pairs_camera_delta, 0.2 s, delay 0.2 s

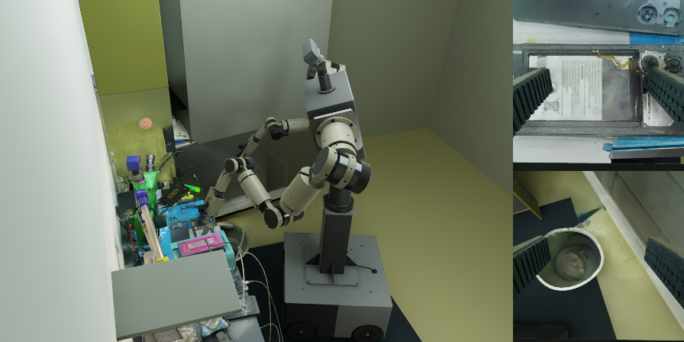R -111 -50 2550, -59 65 48, 5 -56 83, 76. L -225 236 1869, -42 82 40, -30 -54 79, 76. Base. Camera 1257, 0 -83 -56

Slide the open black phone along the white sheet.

L: position x=+3 y=+2 z=-4 rotation rx=+0.0 ry=-1.2 rz=-0.7 | base forward=+0 left=+0 turn_left=+0.0
